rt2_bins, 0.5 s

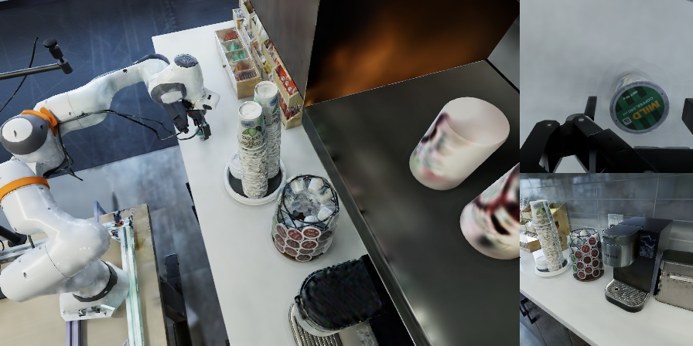R 424 463 41, -1 0 -100, -26 97 0, 78. Camera 420 -375 1054, 14 50 -86, 96 -28 -1

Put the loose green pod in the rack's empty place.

0 128 128 128 128 128 128 229
